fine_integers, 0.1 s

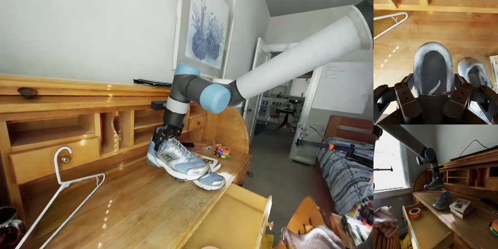R 625 57 340, 26 0 -97, 3 -100 0, 72. Camera 258 460 571, 55 -80 -24, -81 -58 10
62523,5713,34039,-31136,-433,-4131,7188

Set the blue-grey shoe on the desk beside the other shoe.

62506,5627,33813,-31142,-429,-4092,3189
